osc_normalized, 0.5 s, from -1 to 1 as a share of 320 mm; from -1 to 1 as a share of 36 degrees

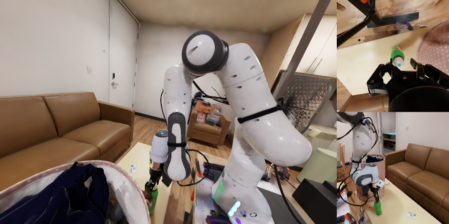R 341 5 195, 0 0 -100, 18 98 0, 66. Camera 235 406 770, 23 -93 -29, -94 -29 17

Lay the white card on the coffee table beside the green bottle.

[0.091, -0.073, 0.165, 0.012, 0.032, -0.101, -0.51]
